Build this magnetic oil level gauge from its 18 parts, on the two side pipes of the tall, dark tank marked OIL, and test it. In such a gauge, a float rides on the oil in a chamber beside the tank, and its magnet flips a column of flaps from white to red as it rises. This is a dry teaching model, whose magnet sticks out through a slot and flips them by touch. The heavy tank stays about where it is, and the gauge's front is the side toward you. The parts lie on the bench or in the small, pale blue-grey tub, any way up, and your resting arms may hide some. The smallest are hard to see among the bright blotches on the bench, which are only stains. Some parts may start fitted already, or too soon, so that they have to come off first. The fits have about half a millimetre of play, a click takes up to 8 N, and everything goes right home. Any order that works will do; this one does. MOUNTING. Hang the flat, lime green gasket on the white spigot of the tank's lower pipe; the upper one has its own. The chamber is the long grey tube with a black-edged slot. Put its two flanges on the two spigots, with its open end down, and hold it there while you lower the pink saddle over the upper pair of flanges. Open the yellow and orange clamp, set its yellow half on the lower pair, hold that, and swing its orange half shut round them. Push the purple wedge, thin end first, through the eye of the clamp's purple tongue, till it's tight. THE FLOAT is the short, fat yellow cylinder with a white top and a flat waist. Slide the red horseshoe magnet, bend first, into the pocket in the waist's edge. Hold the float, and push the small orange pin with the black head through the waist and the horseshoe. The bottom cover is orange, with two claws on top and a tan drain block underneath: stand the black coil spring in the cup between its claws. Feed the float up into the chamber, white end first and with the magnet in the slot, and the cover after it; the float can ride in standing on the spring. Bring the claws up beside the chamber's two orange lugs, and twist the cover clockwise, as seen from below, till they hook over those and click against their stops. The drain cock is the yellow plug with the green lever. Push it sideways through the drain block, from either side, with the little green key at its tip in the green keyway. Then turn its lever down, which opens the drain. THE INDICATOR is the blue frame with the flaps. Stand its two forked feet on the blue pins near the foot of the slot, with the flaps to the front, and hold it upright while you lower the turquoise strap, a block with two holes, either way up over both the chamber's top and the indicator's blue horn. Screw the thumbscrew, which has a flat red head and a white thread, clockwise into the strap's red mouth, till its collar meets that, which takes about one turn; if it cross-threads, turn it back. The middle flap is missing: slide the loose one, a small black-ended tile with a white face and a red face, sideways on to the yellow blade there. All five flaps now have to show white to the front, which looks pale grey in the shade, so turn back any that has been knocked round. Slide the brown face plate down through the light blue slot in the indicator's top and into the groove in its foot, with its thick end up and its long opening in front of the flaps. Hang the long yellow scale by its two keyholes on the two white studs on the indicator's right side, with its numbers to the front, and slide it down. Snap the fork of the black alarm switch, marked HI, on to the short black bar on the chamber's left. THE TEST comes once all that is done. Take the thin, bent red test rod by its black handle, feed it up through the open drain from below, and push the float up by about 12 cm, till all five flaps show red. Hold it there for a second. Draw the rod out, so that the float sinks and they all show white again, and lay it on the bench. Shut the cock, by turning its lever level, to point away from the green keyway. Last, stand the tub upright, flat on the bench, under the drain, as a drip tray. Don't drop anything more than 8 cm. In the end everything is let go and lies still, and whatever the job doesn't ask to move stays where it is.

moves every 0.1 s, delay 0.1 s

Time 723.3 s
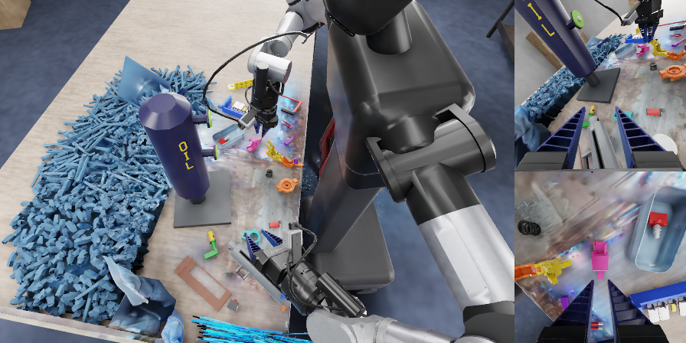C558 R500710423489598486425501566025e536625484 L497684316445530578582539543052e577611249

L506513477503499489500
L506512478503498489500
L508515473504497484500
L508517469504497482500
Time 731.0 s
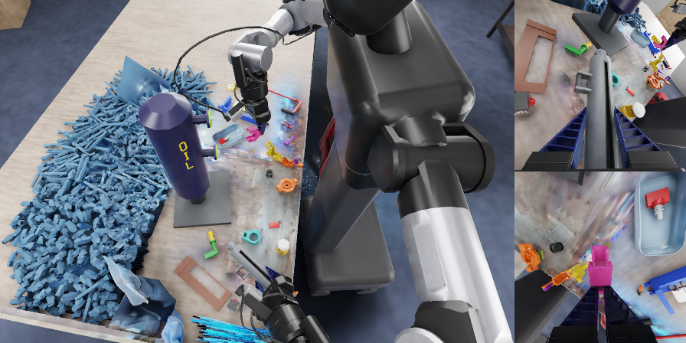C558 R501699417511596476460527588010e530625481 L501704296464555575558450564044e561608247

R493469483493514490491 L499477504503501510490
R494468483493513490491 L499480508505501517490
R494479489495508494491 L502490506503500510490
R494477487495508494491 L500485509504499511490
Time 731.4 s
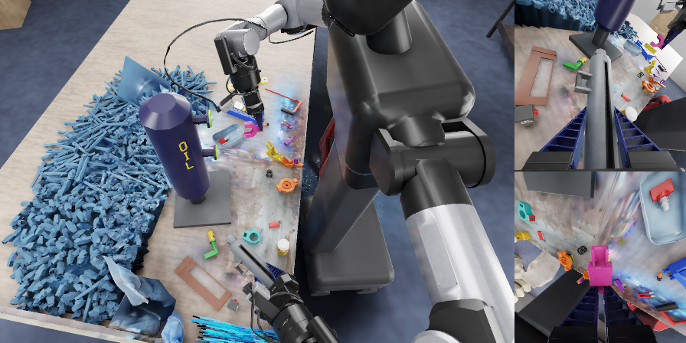C558 R500689411519592466479538590010e526623480 L501697298458547577565457562044e564606247

R495467482493511490491 L498477514506500517490
R490460479491513490491 L502474520507500518490
R490460479491513490491 L500471523507499518490
R489459478491512489491 L501467528509499518490
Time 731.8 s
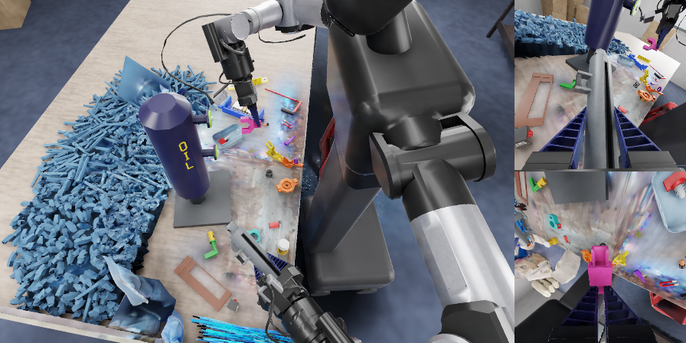C558 R498675404525585453500548588010e523622479 L500688303448531580573468560044e570607247

R489458478491512488491e487489496 L501466530509499518490
R488457478491512488491e487488496 L500465533509498517490
R487458479491511489491 L500463536509497517490
R486457477490510488491 L500462539510496518490
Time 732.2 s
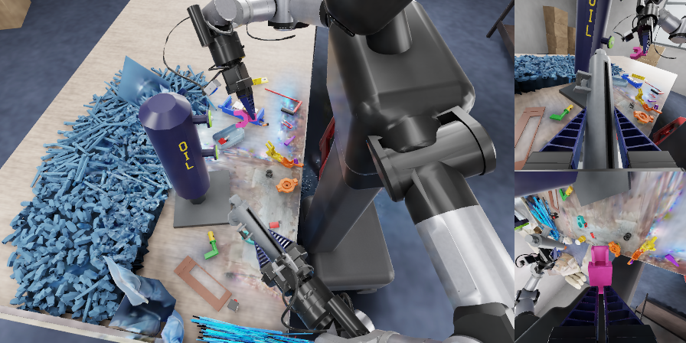C558 R495658395530573438525557579010e518619477 L500675316441508581579481559044e577613249

R486457478489510488491 L500463540511496517490
R486457479489510487491 L500463541511495516490
R485457479490510487491 L500464541510494516490
R485458479490509487491 L500466541510492516490
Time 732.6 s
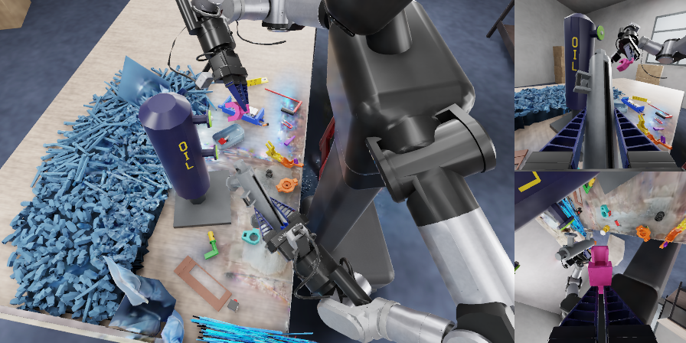C558 R489638385533554423550560563010e514618473 L500659334437479575577492563044e586626257

R485458480489509487491 L500468541511492515490
R485460482490508486491 L499470538511491514490
R485462483490508486491 L497472536510490515490
R485464484490508486491 L496476533510490514490
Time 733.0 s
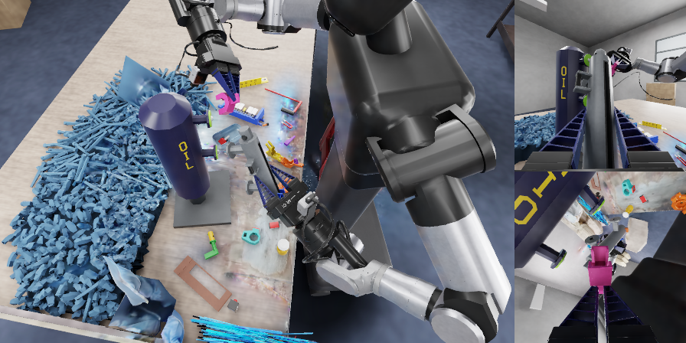C558 R483622377532535412569555547010e510619470 L500647351435455562570498572044e591642271

R486466485490507486491 L495480528509490513490
R491478490494504492491 L496489517505493508490
R492480491494504491491 L495491514505492508490
R489473489491506486491 L493489517507489511490
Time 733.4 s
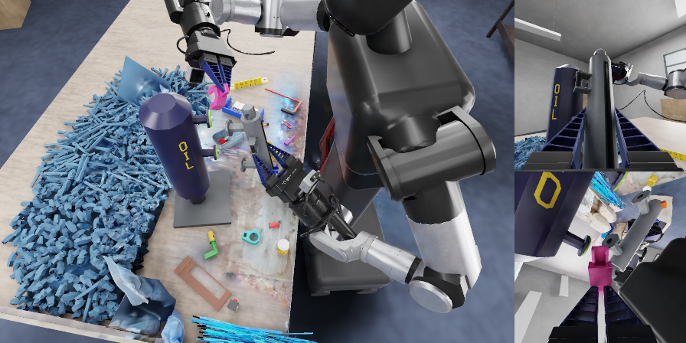C558 R479611373530521407581547536010e509620468 L498641359436440549560500580044e591654289

R488472488490507484491 L491489517508488513490
R490476490492506486491 L489494512507488511490
R495485494495503492491 L492498507504492507490
R495487496495503492491 L491499503502495505490
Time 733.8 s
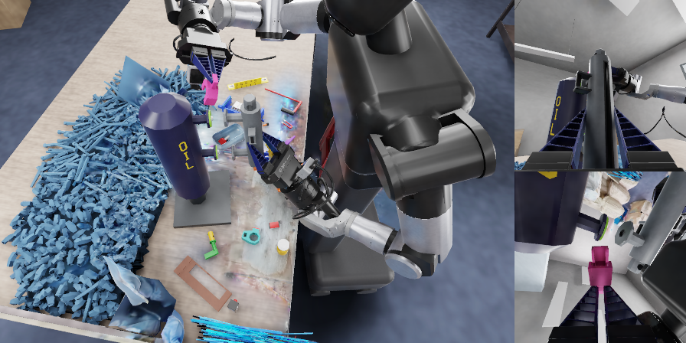C558 R475602369524506403591534525010e510623467 L494638364440427533548500588044e586661303

R494486495494504489491 L488499500501495505490
R495488495495503490491 L487498499501495504490e480506504
R498493497497502495491 L492500499501497502490e484504497
R498493498497502494491
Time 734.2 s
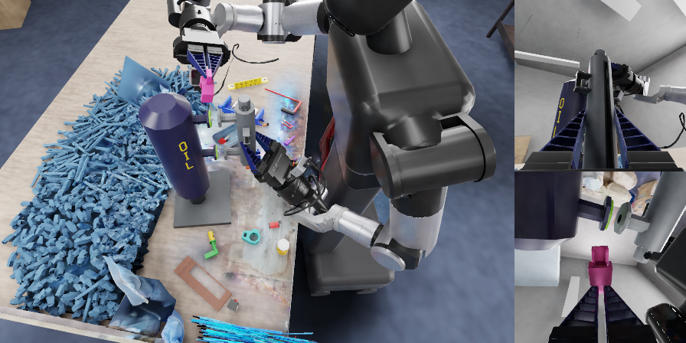C558 R473598367520497402595523519010e511625467 L490638364442424528544500590044e581664307

R498492498496502492491
R498493497496502493491
R498494497496502493491 Le493500493
R498495498497502495491 Le492500492
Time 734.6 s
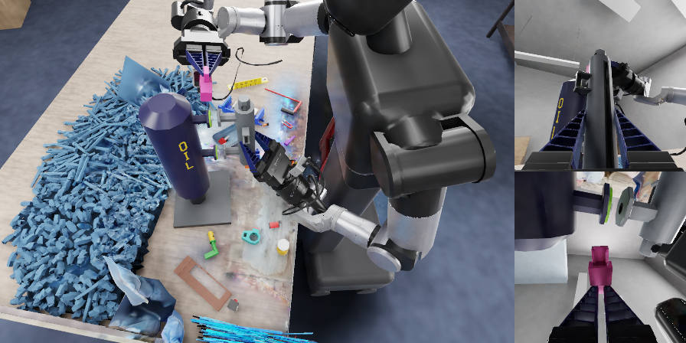C558 R472596367517491402598514515010e513627467 L490638364442424528543500590044e579664306

R498495499495503491491 L501498501
R497493499493505485491
R499496499496503490491
R502498499
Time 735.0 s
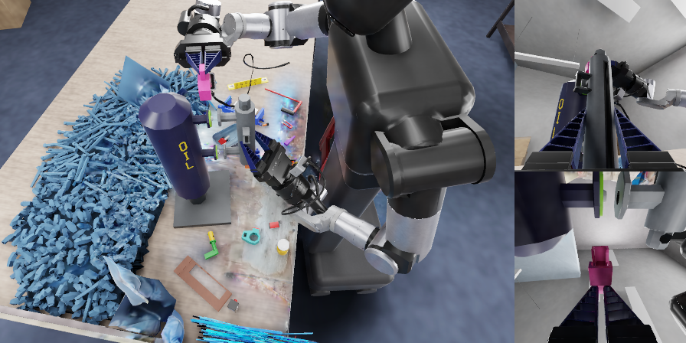C558 R471594366509482402600499509010e516630468 L490638364442423528544500590044e577664304

R500498500 Le494500495
Le494500495
hold
hold
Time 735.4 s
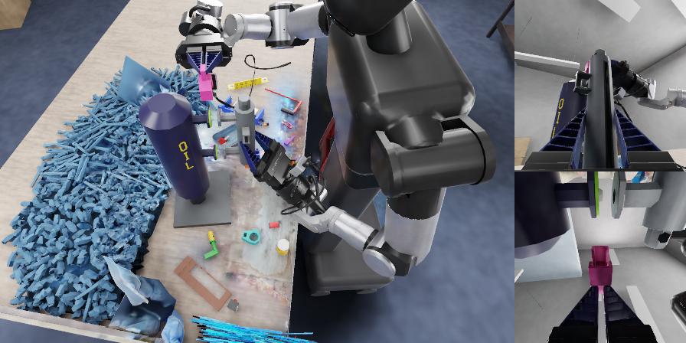C558 R471594366509482402600500509010e516630469 L490638364442423528544500590044e577664303

hold
hold
hold
hold
hold
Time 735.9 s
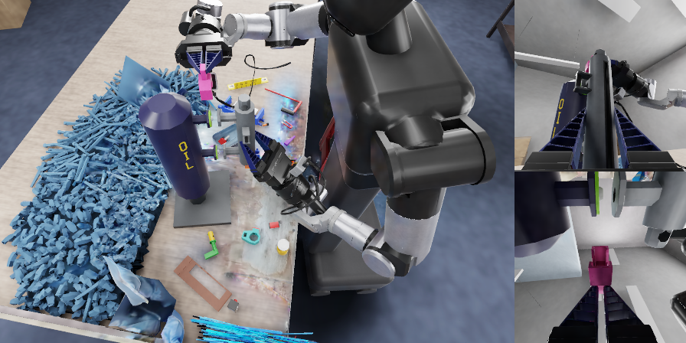C558 R471594366509482402600500509010e516630469 L490638364442423528543500590044e576664303

L499501501
L499502502
L499503502
L499502501
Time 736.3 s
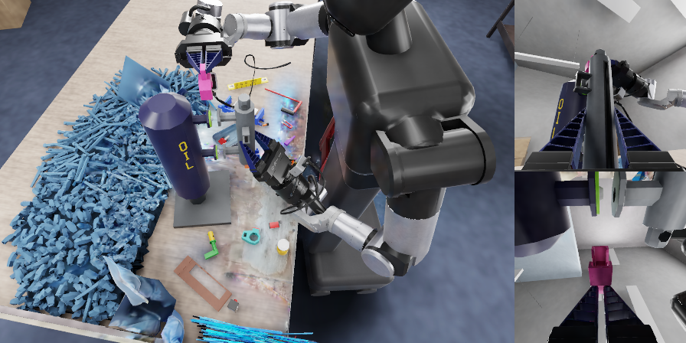C558 R471594366509482402600500509010e516630469 L490638364442423528543500590044e576664303

L497501501
L495501500
L495501500
L494502500e490500495
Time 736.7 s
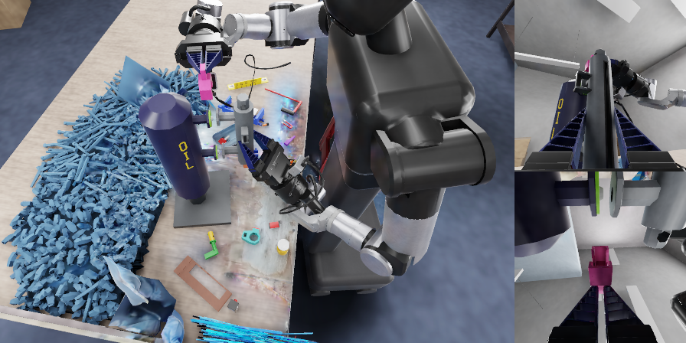C558 R471594366509482402600500509010e516630469 L489638365443423528543500590044e575664303

L493502500e489500495
L496501501
L495501500
L494502500
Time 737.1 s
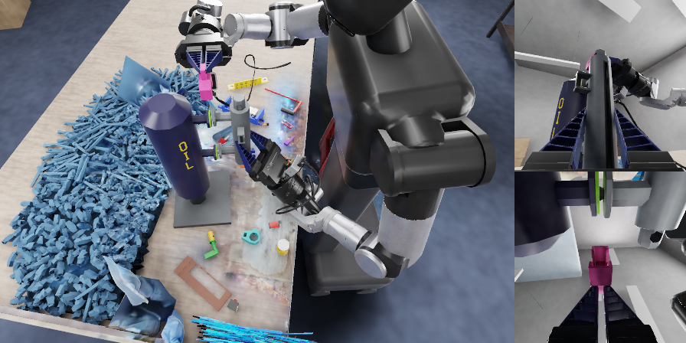C558 R471594366509482402600500509010e516630469 L487638364443423528543500590044e572664302

L493502500
L500500500500500500490
L500500500
hold
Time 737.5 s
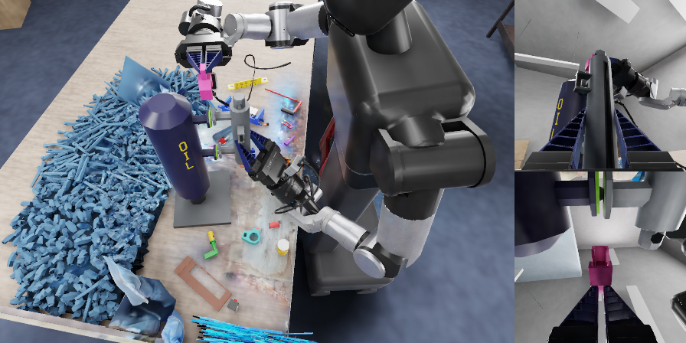C558 R471594366509482402600500509010e516630469 L487638365443423528544501590044e572664302

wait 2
L501501500
L503501500
L503501500
L502500501
L501502501
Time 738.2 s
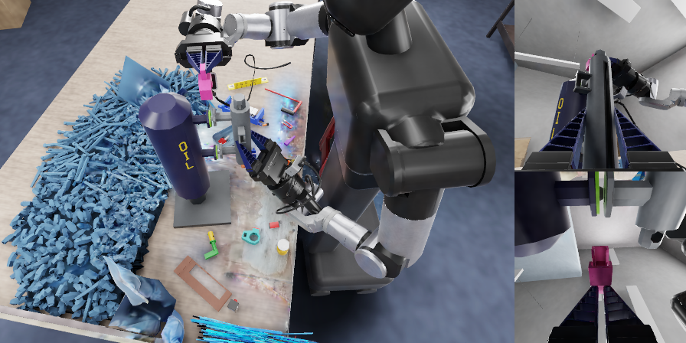C558 R471594366509482402600500509010e516630469 L487638365443423528543500590044e572664302

L501503500
L500503501
hold
L498501500
